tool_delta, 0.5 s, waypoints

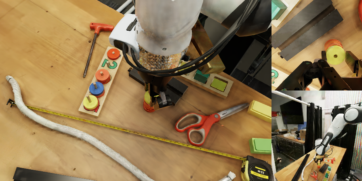R 39 493 243, -1 100 0, 27 0 -96, 35. Camera 555, 0 89 46, 100 0 0

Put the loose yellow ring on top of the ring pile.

R500501500500500500514
